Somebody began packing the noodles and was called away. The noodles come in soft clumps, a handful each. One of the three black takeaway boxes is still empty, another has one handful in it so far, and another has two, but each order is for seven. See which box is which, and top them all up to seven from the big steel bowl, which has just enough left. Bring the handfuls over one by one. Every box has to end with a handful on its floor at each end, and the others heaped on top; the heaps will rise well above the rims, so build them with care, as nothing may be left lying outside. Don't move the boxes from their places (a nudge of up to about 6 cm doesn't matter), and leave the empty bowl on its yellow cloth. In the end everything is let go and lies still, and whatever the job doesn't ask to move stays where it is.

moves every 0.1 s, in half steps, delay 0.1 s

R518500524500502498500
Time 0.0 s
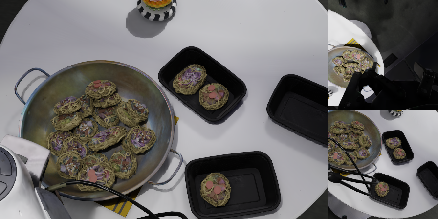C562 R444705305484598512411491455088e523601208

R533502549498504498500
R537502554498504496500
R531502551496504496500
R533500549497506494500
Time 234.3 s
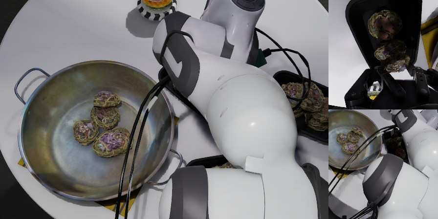C562 R517760415477596517417490445056e528653294

R502520502
R500514504
R500510504
R500510502
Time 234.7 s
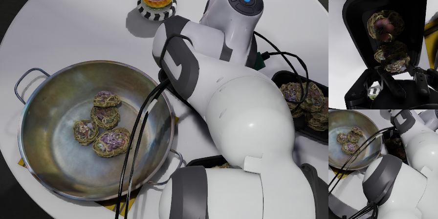C562 R517764416477596517417490445056e528654295

R500516502
R500516502
R500508504
hold
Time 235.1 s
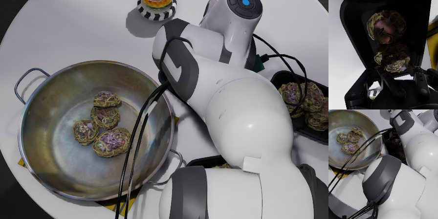C562 R517766416476596517417490445056e528656295

hold
hold
hold
R500500500500500498514
R500500500500502498513
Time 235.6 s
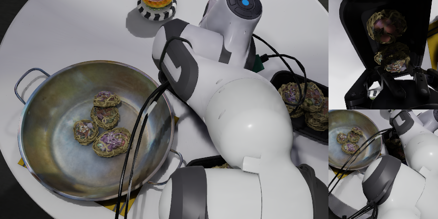C562 R517766416477596518417490445056e528656296

R500500500500502500513
R500498500500500500507
R502480498
R500460496
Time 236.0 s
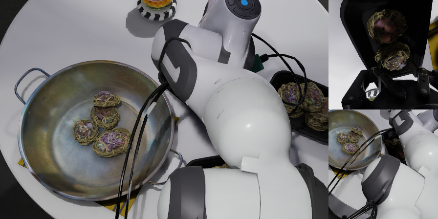C562 R517766416477596518417491446069e528655295

R499432490
R497420486498504500500
R478426474492518501500
R459438462484530498500
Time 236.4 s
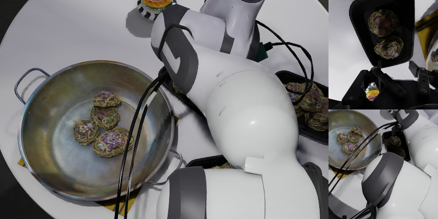C562 R516752415478596518415490448069e527647292

R448464457482534496500
R450480459484536495500
R460494460486536495500
R461494462486534495500
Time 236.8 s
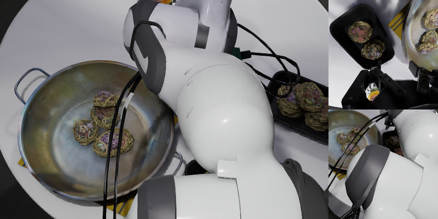C562 R506744407483598511405486472069e520638287

R459490466486534495500
R459492466486536495500
R461494466487536493500
R461492464487536493500
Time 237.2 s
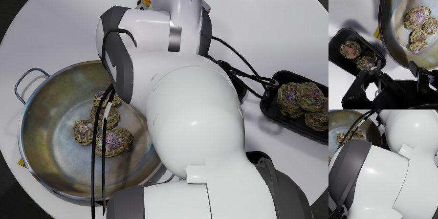C562 R497743400488599506401488499069e513634284

R461490466489534491500
R463490466489532491500
R463494468491530493500
R465494471493528493500
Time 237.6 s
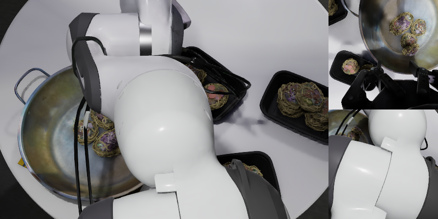C562 R488741393493600499403494525069e506632282

R470494473495522493500
R474494475495518493500
R485496487496510496500
R491496489498508498500
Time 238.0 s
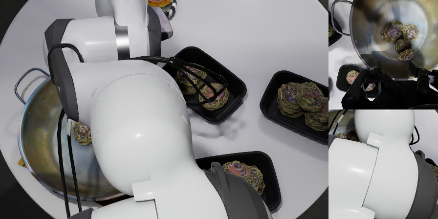C562 R482740388496600496408498538069e503630280

R489496489498508498500
R483496484498508498500
R487498489498506498500
R495500493
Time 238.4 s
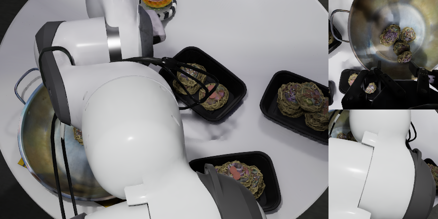C562 R479739385498600495410500544069e501629279

R495498493498504498500
R489496489498506498500
R487496489498506498500
R497498494
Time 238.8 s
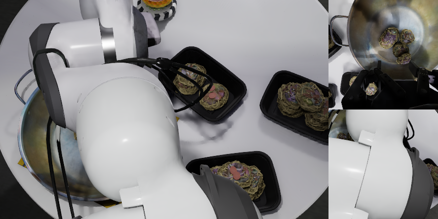C562 R477739384498600494411501546069e500629278

hold
hold
hold
hold
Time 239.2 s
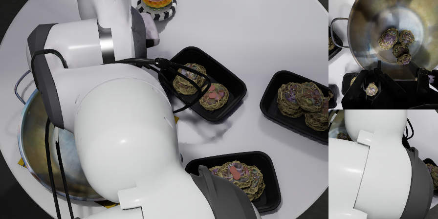C562 R477739383498600494412502547069e500629278

R480518496502516498518
R461536492502532496518
R452544493504536496515
R460536496502536498505
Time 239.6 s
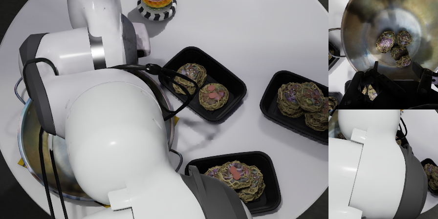C562 R471743382499600495420503560085e497630278

R474524498502538500500
R472524497502538498500
R468530497504536498500
R468532497504536498500
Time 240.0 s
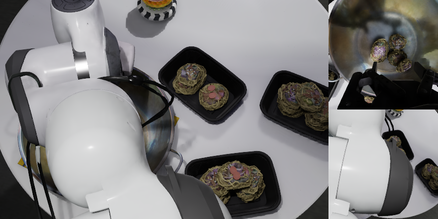C562 R465749381500600496440503580088e493632278

R472528497504538498500
R472528497502538498500
R470536497504536500500
R474542500504536500500
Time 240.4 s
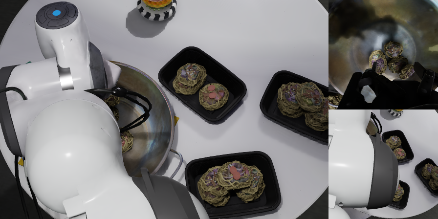C562 R459754380500600498461502592088e488635278

R484546500502530500500
R486544501502522498500
R491540505502510500500
R496536504
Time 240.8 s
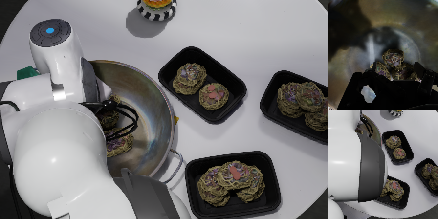C562 R455764379501600500482500598088e484640279

R498522504
R498518504
R496518502
R498522502
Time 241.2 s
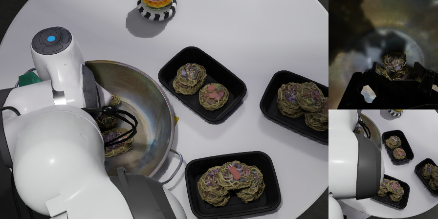C562 R455769379501600500483500598088e483643281

R499516506
R497510506
R498512504
R498516502
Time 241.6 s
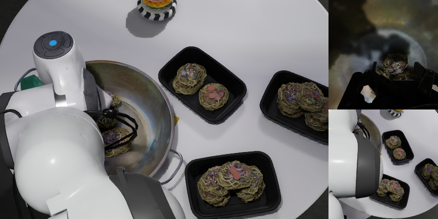C562 R455772379501600500483500598088e482644282

R498518502
R498508504
R498502504
R498500504
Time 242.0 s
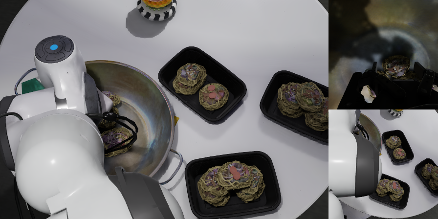C562 R455774379501600500483500598088e482646282

hold
hold
hold
hold
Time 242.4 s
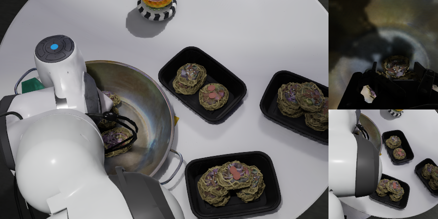C562 R455775379500600500483500598088e482646282

R500500500500500500460
R500500500500500500460
R500500500500500500460
R500500500500500500460
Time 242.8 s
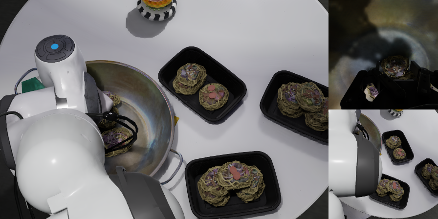C562 R455775380500600500483500598070e482646283

R500500500500500500460
R500500500500500500460
R500498500500500500460
R500496500500500500460
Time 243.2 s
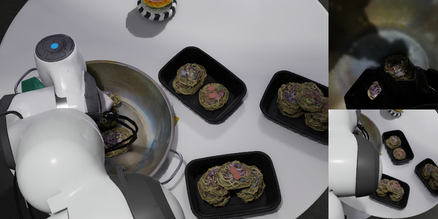C562 R455774380500600500483500598057e482646282

R500488500500500500460
R500478500
R500464498
R502458496
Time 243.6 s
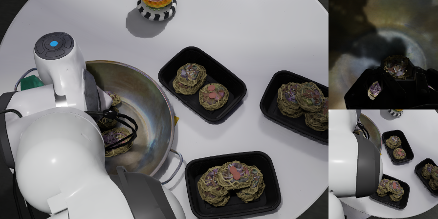C562 R455773380500600500483499598057e482645282

R502446496
R502438496
R520422502500504498490
R536416505
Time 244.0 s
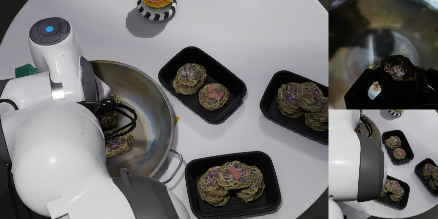C562 R455760380499600501483499599057e484639279

R559422514498504500490
R569432517498504500490
R576438521500504500490
R573436519500504500490
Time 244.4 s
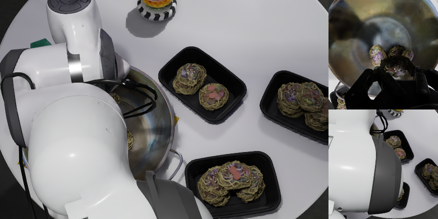C562 R467745384499600500486500599057e490632276

R537458508
R512486501
R492506497
R498504500
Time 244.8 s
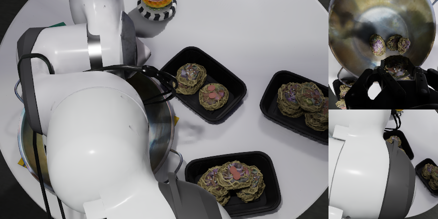C562 R474739385499600500487500599057e493629275

R506494503
R502496500
R498500498
R498502498
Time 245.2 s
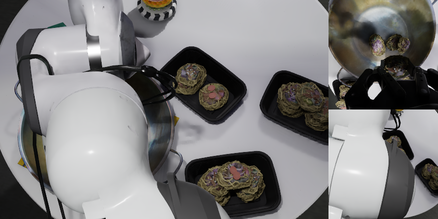C562 R474738386499600500488500599057e493629275

hold
hold
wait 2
R527502511
R556506519
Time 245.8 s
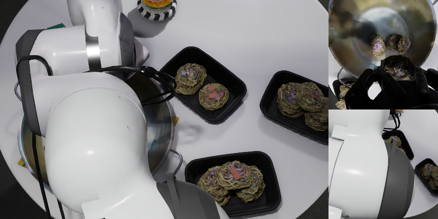C562 R474739386499600500488500599057e494629276

R564508520
R556508519500502500490
R550508519
R562508524500502500490
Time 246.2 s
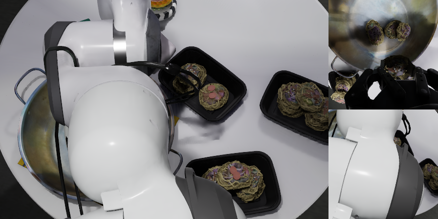C562 R487740389500600500489500599057e497630278

R545508516
R539504514500502502490
R543506514
R562508520498504502490
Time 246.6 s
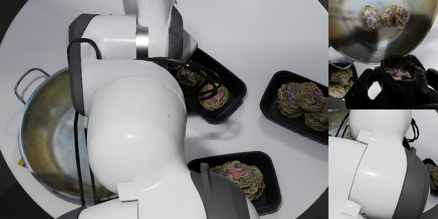C562 R496741392500600500490500600057e500632280

R566510522
R558508524500502502490
R543504516
R549508517500502500490
